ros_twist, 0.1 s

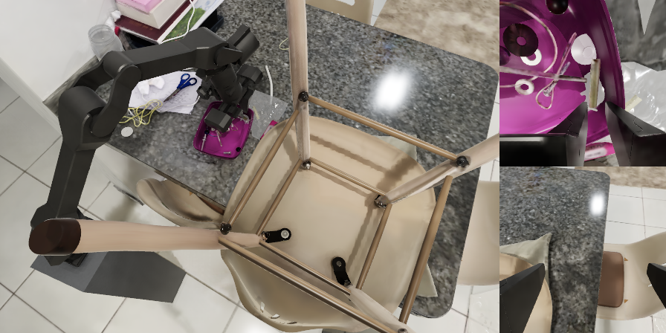R 348 -391 277, 76 2 -65, 2 -100 0, 86. L 464 182 31, 16 -23 -96, 96 -19 21, 15. Camera 21 -10 648, 43 17 -89, 36 -93 0

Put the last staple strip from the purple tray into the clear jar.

right_twist: {linear: {x: 0.000, y: 0.000, z: 0.000}, angular: {x: 0.00, y: 0.00, z: 0.00}}
right_gripper: {position: 0.086}
left_twist: {linear: {x: -0.003, y: -0.002, z: -0.012}, angular: {x: 0.00, y: 0.00, z: 0.00}}
left_gripper: {position: 0.015}
